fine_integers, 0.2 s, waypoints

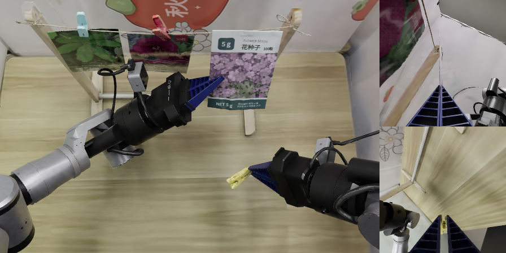R 270 -208 227, 35 53 -77, -70 -39 -59, 12. L 432 -138 353, 25 -79 56, -86 8 50, 2. Camera 215 -70 954, 21 -2 -98, -7 -100 0
26997,-20841,22733,-21758,11357,-904,1179,43227,-13847,35330,9911,-3181,11254,233

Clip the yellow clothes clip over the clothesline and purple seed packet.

30358,-20696,28833,-22356,7999,-2127,534,43304,-13868,35132,9907,-3182,11216,0
